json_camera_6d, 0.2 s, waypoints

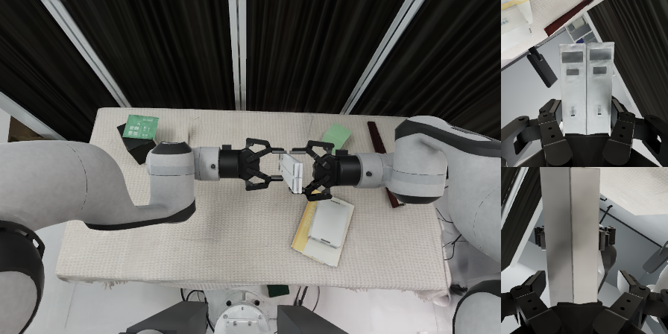R 101 10 652, -100 1 -1, 0 99 16, 85. L 77 -6 693, 100 1 2, 1 -99 -15, 56. Camera 863, 2 -36 -93
{"right": {"position": [0.101, 0.010, 0.652], "rotation": [-0.015, -0.157, 0.988, 0.005, 0.988, 0.157], "gripper": 0.085}, "left": {"position": [0.077, -0.006, 0.693], "rotation": [-0.014, -0.150, 0.989, 0.013, -0.989, -0.150], "gripper": 0.056}}

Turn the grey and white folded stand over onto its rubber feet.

{"right": {"position": [0.100, 0.003, 0.648], "rotation": [-0.018, -0.156, 0.988, -0.011, 0.988, 0.156], "gripper": 0.085}, "left": {"position": [0.076, -0.006, 0.693], "rotation": [-0.014, -0.154, 0.988, 0.019, -0.988, -0.154], "gripper": 0.016}}
